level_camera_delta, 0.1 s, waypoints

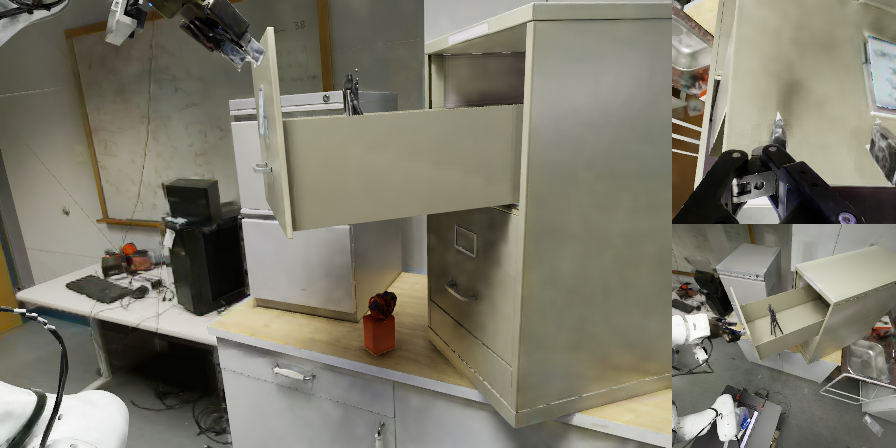R -126 -90 705, 63 65 43, -56 -1 83, 60. Camera 627, -2 25 97, 100 6 0

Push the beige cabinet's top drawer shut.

R540498512499499499501
